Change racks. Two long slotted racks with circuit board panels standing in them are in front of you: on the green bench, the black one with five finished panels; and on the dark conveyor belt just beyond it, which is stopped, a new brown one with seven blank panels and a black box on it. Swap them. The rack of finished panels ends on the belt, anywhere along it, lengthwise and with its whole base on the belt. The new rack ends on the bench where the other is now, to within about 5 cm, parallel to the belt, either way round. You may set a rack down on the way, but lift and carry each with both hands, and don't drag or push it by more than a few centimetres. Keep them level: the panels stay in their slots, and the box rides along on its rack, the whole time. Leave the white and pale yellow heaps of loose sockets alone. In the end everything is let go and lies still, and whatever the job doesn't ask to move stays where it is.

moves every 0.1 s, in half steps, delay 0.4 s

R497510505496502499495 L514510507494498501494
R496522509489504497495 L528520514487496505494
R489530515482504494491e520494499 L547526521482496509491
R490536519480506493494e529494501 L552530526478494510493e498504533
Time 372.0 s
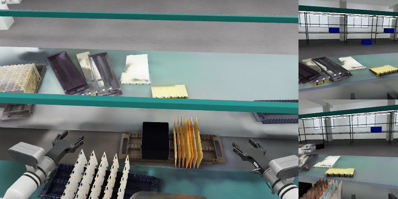C545 R587668363477525594597503523064e575660246 L430668371530525592595498470065e428658249

R498534515483506492500 L551528524482496509500e494502534
R496534516482506492494 L545528522483496513493
R488538517478506493494e522496530 L551534522476494510494
R487528516482504494500e528494522 L552524520481496507500e509502560
R498530515480506493493 L551526516479496507493e502496564
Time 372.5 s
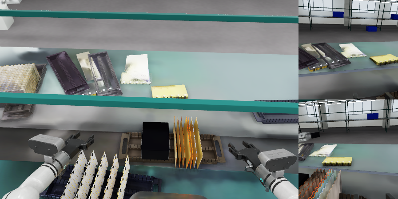C545 R586676366482539590598503518055e578660247 L440674375525541588597496475055e429659255

R494540516473508492494 L545538513472494511494
R487526514482502494500 L538522513481498507500
R486524512483504496494e526488539 L543522508481498505494e501486562
R491538513474508496494e531482556 L543540506470492505494e502476580
R496538516469506493491 L549538506469494508490
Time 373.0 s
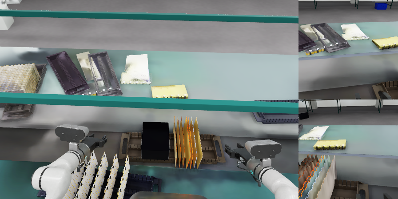C545 R584685370490557582599502511046e582659255 L451684380515560578598498482045e432660270

R494534516470508495494 L547534505469494508493
R492516510484504496500 L533518502483498504500e502472555
R492514508485502498494e516480539 L529514499484498504494e491470548
R495522505479506499494e518474547 L516524498479496505494
R498514509483504498500 L527520499482498502500
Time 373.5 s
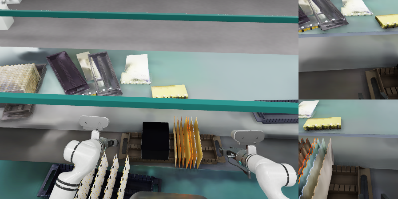C545 R581696373497576565600501503034e586656271 L463695381507581559599499490034e437654290

R498508507491502498500 L518510499490498501500
R497508505492502500494 L516510496490498501494e489474530
R499510502490502501494 L514512497488498501494e484468533
R497508503492502500500e510482524 L507508502492500502500
R497506503492504500500e509482520 L509506502494498500500
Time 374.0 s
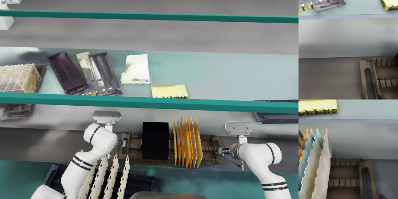C545 R580700374500584554600500499028e587651282 L469699380503588547600500493028e440648301

R501504504491502498500 L512510497492498500500e502478522
R499506504492502500500 L514510497492498500500e500474525
R497506503492502500500 L511506501492500502500
L507502502
L507498502
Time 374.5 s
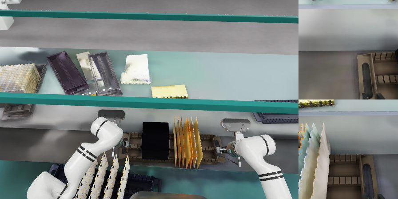C545 R579703375502588547600500497023e587648287 L471703379502592539600500495023e440643307

hold
hold
hold
hold
hold
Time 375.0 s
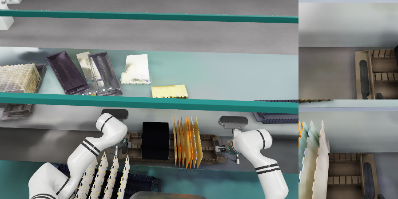C545 R579703375502590544600500496023e586646291 L473704379501593536600500496023e441639310

R498502517 L505502513
R494504534502498500500 L509504527500498500500
R490502558 L517504543502496500500
R490506568502496501500 L524508554504496499500
R489522556 L523526542
R492538535 L516538523
R493532514500498500500 L506530507
R495524505 L503522503502500500495
R497526503 L500526502502500500495
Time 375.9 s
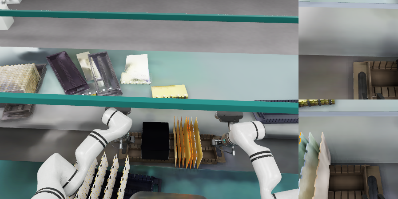C545 R578707388501589545600500497023e583641298 L476707389501593537600500498023e447635314

R496526499498498500487 L497526497498498500488e500498502
R498518500500498498487 L498518499498500500490e499494504
R497506503502498500483 L501504504502500500485
R496502501500500500490 L499500502502500501490
hold
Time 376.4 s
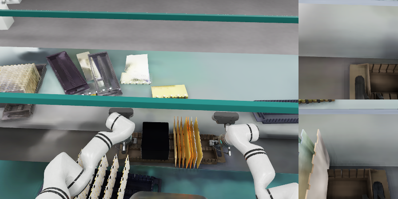C545 R577715389501590544600500498018e581640300 L477715390501593537600500499015e450634314

hold
hold
R498496499 L500494500
R498490499 L500488500
R498474500 L500472502
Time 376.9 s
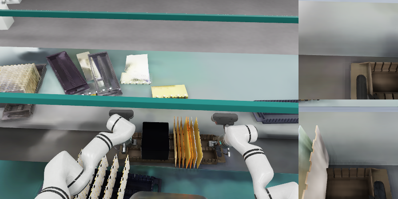C545 R577715389501590544600500498003e580640300 L477716390500593537600500498003e450634314

R499460504 L501460506
R500472506 L502472510
R499490504 L500488508
R497496505 L500494506
R497494505 L500492506
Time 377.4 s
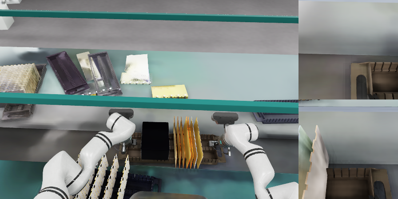C545 R577711389501590544600500498003e581640300 L477712389500593537600501498003e449634314

R499494504 L500492508
R499494504 L500494508
R499496504 L501496506
L501496504
L501496504
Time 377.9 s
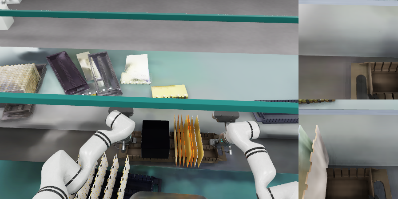C545 R577710389501590544600500498003e581639301 L477711389500593537600500498003e449633315

hold
hold
hold
R511496495 L514496497
R524494490 L527494493
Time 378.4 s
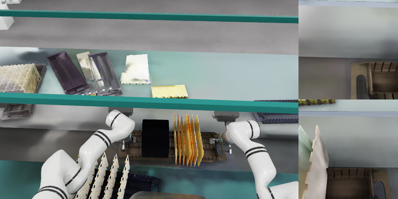C545 R577710389501590544600500498003e582639300 L477710390500593537600500498003e449633315

R548494480 L549492483
R563492474 L564490476
R560494475 L563490478
R559498473 L561494479
R562502468 L563500474
R566504467 L567502471498504500497
R563504463498504500498 L564502467e531486500
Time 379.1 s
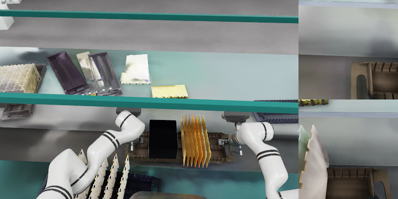C545 R587707386501589545600500499003e587640297 L486708387500593538600500499003e454632315

R562502460 L563502463e529486499
R560502460 L561500464
R557502455 L558500459
R553504447 L554502453498504500497
R550504446 L552504452
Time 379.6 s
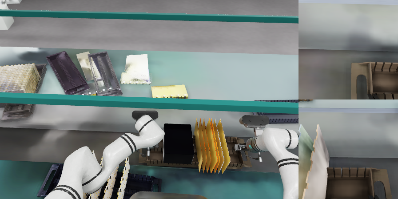C545 R602707379501590545600500498003e595640290 L502708381500593537600500499003e463630314

R543504442500504500498 L545502448
R537502435 L541500440e507502496
R535506433 L536504437500504502497e504500499
R526506430 L527502435
R517504428 L518502434
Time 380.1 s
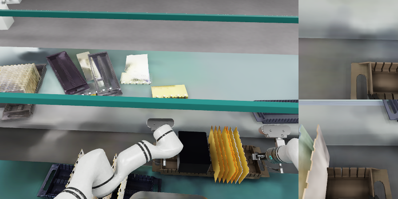C545 R617707366503589545600499497003e602642279 L517707369502593537600499497003e470630312

R512508425 L514506433
R508508426497502503498 L510506432e494504500
R503506431 L505506437498502500497e493498506
R499508438 L500502451
R497506453 L498502461
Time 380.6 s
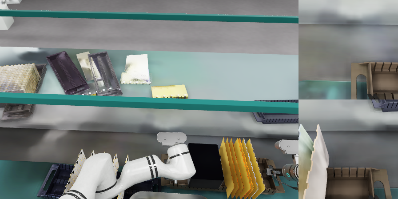C545 R624707349503589545600498496003e605645264 L524707353502593538600500496003e472632310

R497516462 L497512470
R497520472 L497518480e502488508
R495520479 L497518486e501480514
R496516484 L497510495
R497514486 L499510494
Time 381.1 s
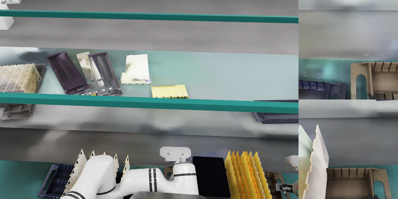C545 R626708337503589545600499495003e605646253 L526708341503593537600499495003e471633310

R496514484 L498512490
R497512486 L496508493e505480511
R496514491 L498510499e505474513
R495516495 L498508507
R495512495 L497506505
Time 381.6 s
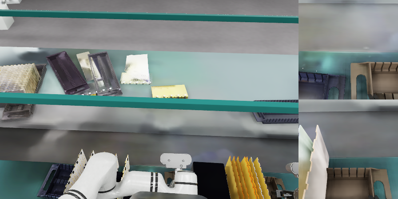C545 R626711333503590544600499495003e603647250 L526712337503593537600499495003e472631311

R495508495 L496504501
R497506495
R497506495
R495504495
R495504495 L496502501
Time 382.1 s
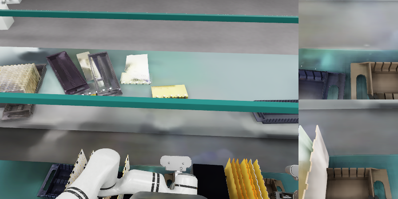C545 R626713333503589545600499495003e603648249 L526713337502593537600499495003e472628312

R495504495
R497502497
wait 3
R498500499500502500520 L500498502500502500520
R500500498500502500520 L500498502500502500520
R502502501502500500514 L499502496498500500514
R510502498 L496504493
R508500500 L497502495
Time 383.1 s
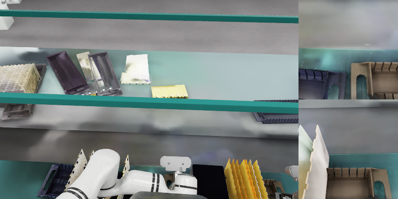C545 R625713332502590544600500495005e602648249 L526714337502593537600500495005e472629312

R504500499 L499502496
hold
R500474502 L498474499
R502448501 L500448498
R498416500 L479424507
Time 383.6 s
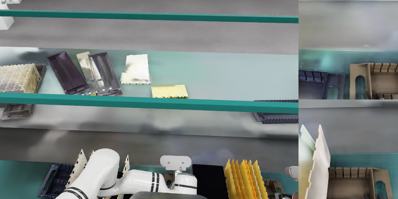C545 R625714332502590544600500495022e603647248 L526714337503593537600499495020e472628312

R490396501498500499500 L455412511502502501500e459446541
R472394503 L422422520e431450544
R458398504 L405434524502502500500
R443434504498498499500 L408454521
R437466505 L422464518500498502500
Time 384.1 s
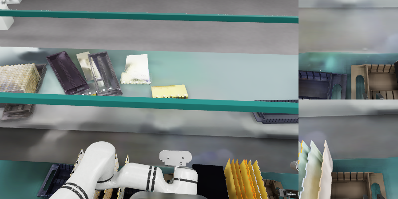C545 R624698332502590544600501493022e606644250 L522700336503593536600499494020e467623316

R431480503498500499500 L433468513
R455486503 L453480510
R454494505 L451486508500500500500e448502499
R439500503498502500500 L440484507
R423500507 L424482511
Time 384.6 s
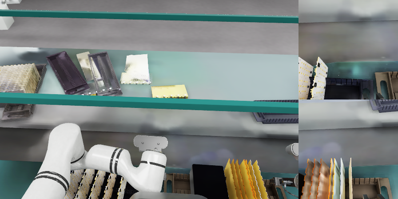C545 R610683333504590542600500491022e610640256 L502687340503593537600500491020e449615322

R452498506 L448488507500500500500
R452498504498498500500e501492529 L446494507
R439500503e500490541 L437494505
R429498505498498499500 L424494509
R454498505 L450498506
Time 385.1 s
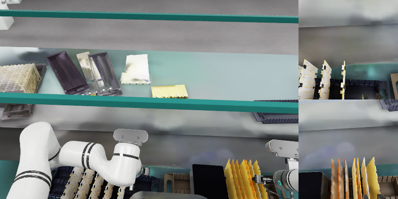C545 R596682334504591542600500491022e608642264 L488683342504593537600500490020e434614321

R450496506 L448500505500500500500
R439498503500502498500e492484551 L439500503
R423498507e489478563 L421502506e424504451
R454496507 L447502503e449508463
R454496505500498500500 L447504503
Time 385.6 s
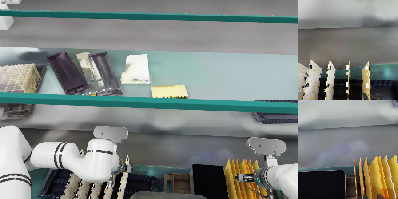C545 R582682334505592540599500488022e605642274 L475682343505593537599500488020e419612316

R439500503496502501500e470484559 L439500505
R423498507e464478569 L423502505500498500500
R452496506 L447502503
R452500504 L445502502
R439502503498502499500e457484550 L437500504500502500500
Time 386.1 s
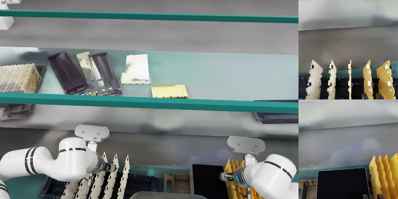C545 R566683335505592538599501486022e600639286 L459682344505593537599500488021e404611306

R422502503e448476556 L420502504
R450498504 L447502503
R449504503 L447502501e478496454
R440512501498502500500 L437500504e475494442
R425514498e447480536 L422504501498498499500
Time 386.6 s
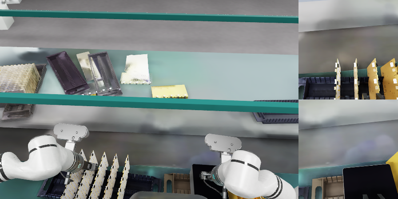C545 R553683336506593537599500485022e591636298 L445682345505593537599500485021e393607294

R450508498e473468532 L449504501
R452508500 L447506501
R444518498 L439508503
R426524494 L422510503
R450514496e466480519 L451508502
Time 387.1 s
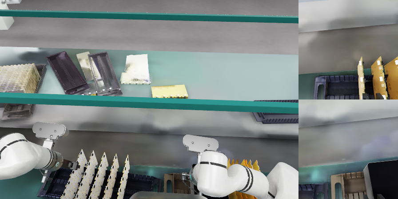C545 R537685336505593536599501485022e578633306 L429682346505593537599500485021e387603279

R453518493e468476519 L457520501
R448524497 L452534504502502500500
R438530491 L443542502
R455520493 L463530499
R463518493e469484508 L475528500
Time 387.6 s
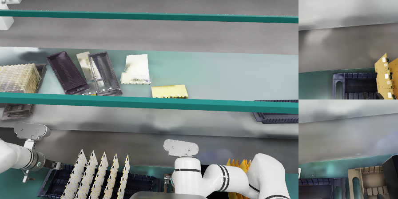C545 R524690335506593536599500484022e568631310 L415685347506593537599500484021e385602272

R466518494e469480510 L480530501
R468514496 L481530499
R474514496 L484524502
R479512497 L486520501
R484508496e483484506 L490516501
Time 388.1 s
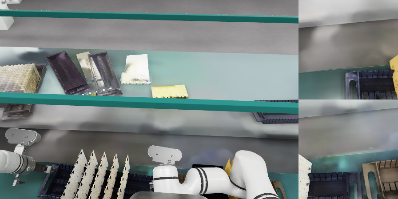C545 R512696333505593536599500485022e559630311 L405693348506593537599500484021e384606268

R487506497e486480510 L492514500
R488504501 L490512501
R488506501 L490512501
R487508497 L490514501e503518495
R491506498e487482507 L494510501e503516495
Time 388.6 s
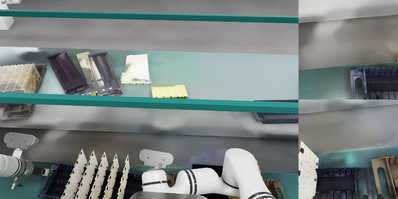C545 R508699332505593536599500485022e555628311 L402698348506593537599500484021e385609268

R496502499e492482508 L498506499
R501498504
hold
hold
R494512510 L502512500500498500500
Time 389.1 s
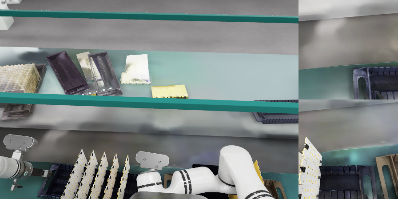C545 R505701332505593536599500485022e552626312 L401700348506593537599500484021e385612267

R488524517 L508526500500496500500
R484540517502496500500 L515544502
R485548514 L516548506500498500500
R491536504e490496501 L511532503
R496528499e493490504 L505522505
R499526502 L501526506
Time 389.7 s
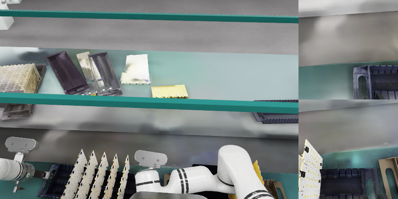C545 R504704335505593537599500486022e551626312 L401704348505593537599500486021e386614268

R500522500500500500488 L502524501502500500488
R499516496498500500488 L503514503502500500488
R500508498498500500483 L500508502500500500483
R502504500500500500489e497492503 L500502502500500500490
Re497492503
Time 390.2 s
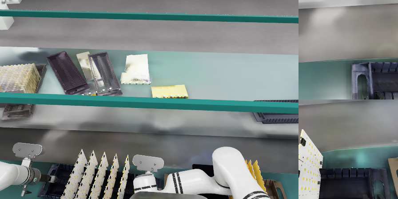C545 R502713336505593537599500487018e550626311 L403713348505593537599500487017e388620269

hold
hold
R500496498 L500492502
R500490498 L500486502
R500474498 L499472504
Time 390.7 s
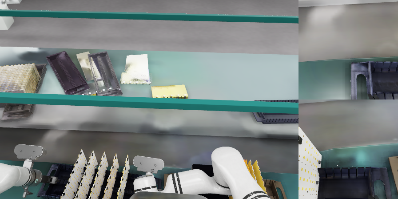C545 R502714336505593537599500486003e550626312 L403714348505593537599500487003e388621269

R498464499 L499462504
R498476500e496476509 L497474505
R498492499e495484505 L497490505
L499496504
L499496504
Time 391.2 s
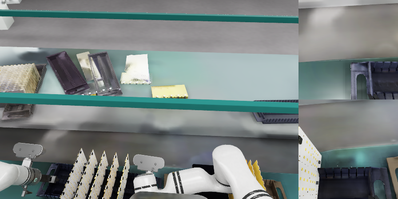C545 R503711336505593537599500486003e550625312 L403711348505593536599500487003e388620269

L499496504
L499496504
L499496504
L499498502
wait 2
R501500514 L502498516
R503498528 L503496530
R511496551500500498498 L511496551
R514496564 L514496563
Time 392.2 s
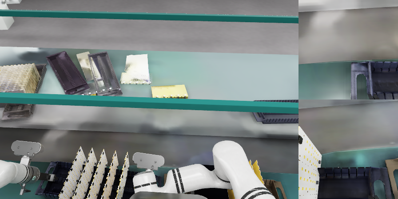C545 R502708336505593537599500486003e550621314 L403709348505593537599500487003e387618270

R515496566 L514494563
R519498565500500500498 L517496560500498500497
R521498567 L520500561
R522498571 L523500566
R515500542 L516500539
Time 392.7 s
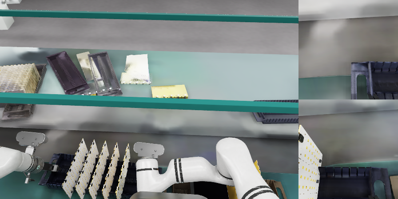C545 R503708349504593537599500488003e551620315 L404708360505593538599500488003e390620279

R522500540500502500498 L521500536
R528500555 L525504543498498500497
R538498571502500500497 L537500559
R527500543 L525500535
R533502533 L534500527
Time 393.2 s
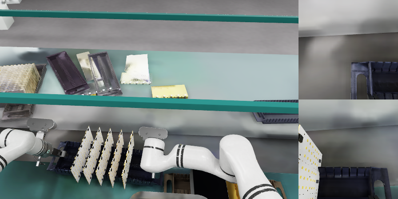C545 R507708362504593537599500490003e552618315 L407708372504593537599500490003e396621291

R546502542498500500498 L545504530498498500497
R561500553500500500497 L560500541
R541500531 L539500525
R544502520 L543502514500500500497
R557502523500500500498 L557504512
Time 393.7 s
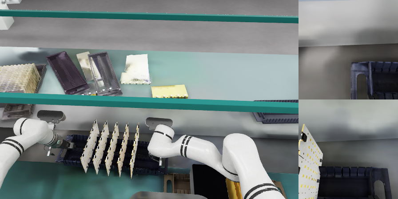C545 R515707375503593537600500493004e555617316 L415708384503593537600500492003e404622301

R575500528 L575500518500500500497
R578500524500500500498 L575500512
R577500518 L576502506
R576500514 L575502504
R578500513500500500498 L575500504499502502497
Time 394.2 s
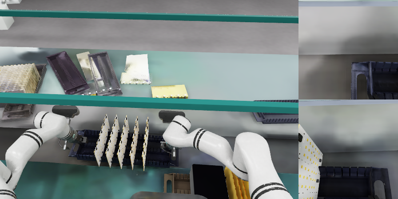C545 R528707383503593537600499494004e563617316 L428708389502593538600500495003e412623308

R577502511 L577502501e548514519
R577502510 L575502502500500500497e547514515
R574502508 L574506498
R568502508 L568504499
R560502508500502500498 L558504500
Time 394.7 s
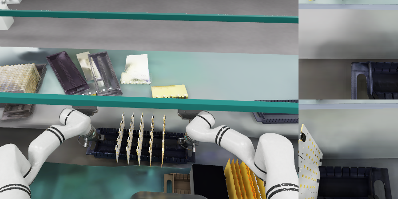C545 R545708386502593537600500496004e574617315 L445707391502593538600500496003e420624313

R547502507 L545504499
R532512504 L531514498
R519520503 L518520498
R513522501 L511522495
R510518499 L510518498
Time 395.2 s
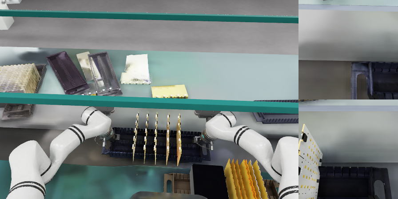C545 R562708388502593537600499497004e583617313 L461708392502593538600499497003e431626317

R510516499 L510516498
R510514499 L508514498
R506510500 L506510499
R504512501 L504510499
R504514499 L501514498
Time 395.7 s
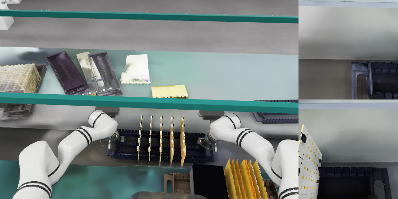C545 R565712388502593537600499496003e583619312 L464712392502593538600499497003e435627317

R504510499 L503510497
R504504499 L503504497
hold
hold
R502502500500500500520 L501502498499500502519
